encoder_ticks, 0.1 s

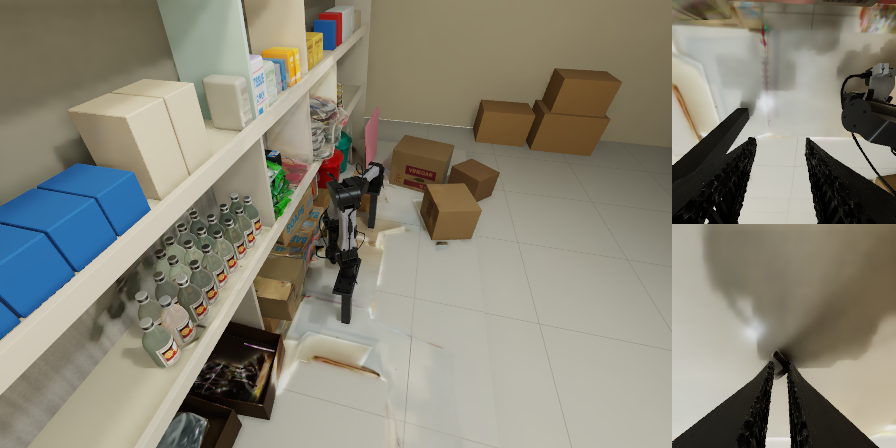R joints 79 171 92 -10 -1 78, 76 5 16, 0 0 -100, 0 -100 0, 17. L joints -57 93 24 -21 -1 -58, 95 221 262, 0 0 -100, 1 -100 0, 53. Camera -180 1265 1370, 19 -75 -64, -97 -25 0
2943,3998,3092,1931,2040,2941,17,1401,3108,2321,1812,2042,1390,53

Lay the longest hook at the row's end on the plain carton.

2943,3919,3058,1931,2042,2941,0,1401,3108,2321,1812,2042,1390,54
